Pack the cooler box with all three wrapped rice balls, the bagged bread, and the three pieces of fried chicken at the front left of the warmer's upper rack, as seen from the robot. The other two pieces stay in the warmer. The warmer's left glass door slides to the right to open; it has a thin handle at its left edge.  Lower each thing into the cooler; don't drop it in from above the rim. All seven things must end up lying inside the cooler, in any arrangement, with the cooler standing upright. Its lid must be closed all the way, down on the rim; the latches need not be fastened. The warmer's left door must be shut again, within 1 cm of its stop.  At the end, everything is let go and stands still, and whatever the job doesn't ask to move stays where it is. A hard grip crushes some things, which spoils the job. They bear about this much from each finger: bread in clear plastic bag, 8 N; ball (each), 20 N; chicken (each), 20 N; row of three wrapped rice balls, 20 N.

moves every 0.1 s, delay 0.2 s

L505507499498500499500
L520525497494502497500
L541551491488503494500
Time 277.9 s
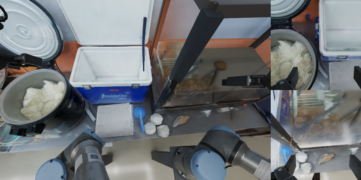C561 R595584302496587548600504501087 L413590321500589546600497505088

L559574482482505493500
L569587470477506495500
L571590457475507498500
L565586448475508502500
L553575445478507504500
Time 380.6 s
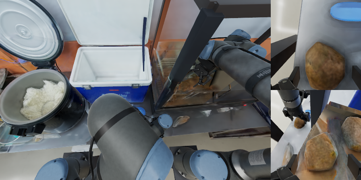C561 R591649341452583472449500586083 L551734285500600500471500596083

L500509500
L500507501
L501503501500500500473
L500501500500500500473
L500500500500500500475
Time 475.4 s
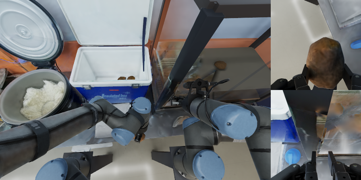C561 R563631308496582557600500508022 L521681276504596473528525593054

L495397610506479493490
L483392602506480494490
L474395587506481495490
L470405569505484496490
L472424548504487497490
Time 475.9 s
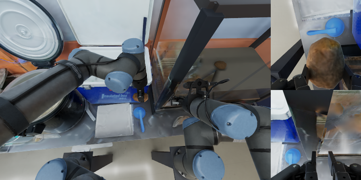C561 R563631308496582557600500508022 L518636323520597485499515599054

L481450529503492498490
L491478512502496499490
L498494503
hold
hold
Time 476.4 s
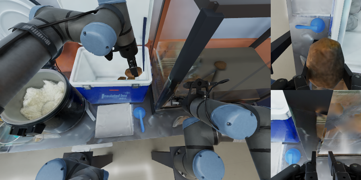C561 R563631308496582557600500508022 L511616336524597492487511599054

hold
L499502503
L496508510499496502490
L492519521499491504490
L487531533498485506490
L483541543498482508490
L479552549497478509490
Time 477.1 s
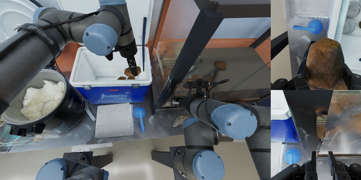C561 R563631308496582557600500508022 L509621342521598494478511597054

L475559554498475511490
L470567556499471511490
L466573556499469512490
L462578555500468512490
L459582551500468513490
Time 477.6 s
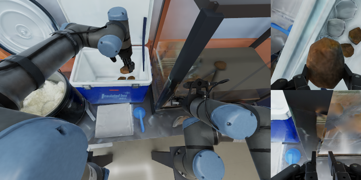C561 R563631308496582557600500508022 L497648366507600497440507580054

L457583546502467513490
L457583540503467512490
L457581534504468512490
L458579527504470511490
L460573521504472511490
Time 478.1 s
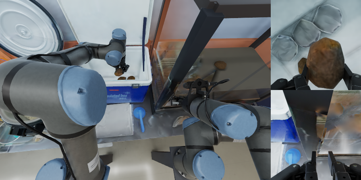C561 R563631308496582557600500508022 L479684386489599499409490540054

L463566515504475509490
L467557511504479508490
L473547507504483507490
L480535504504487505490
L488521502502492503490
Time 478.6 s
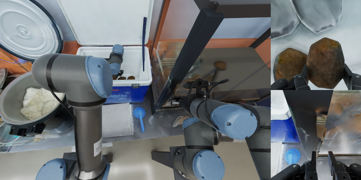C561 R563631308496582557600500508022 L463712393475597499403475503054

L494510501501496501490
L498504500
L499502500
hold
hold
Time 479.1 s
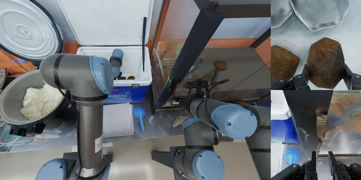C561 R563631308496582557600500508022 L460717394473596499404473496054

hold
hold
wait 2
L500500500500500500517
L500500500500500500517
L500500500500500500517
